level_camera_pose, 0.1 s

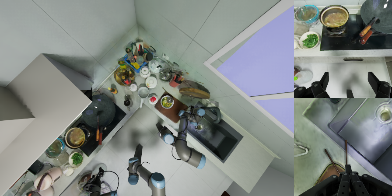R 575 1383 -33, 9 100 0, 3 0 -100, 0. L -470 1039 -590, -37 88 31, 67 2 74, 87. Camera 1453, 0 100 10, 100 0 0
R644846242509600500503500400000 L383760103463588531567502574087

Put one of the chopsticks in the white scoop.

R644850242509600500503500400020 L383760103463588531567502574088
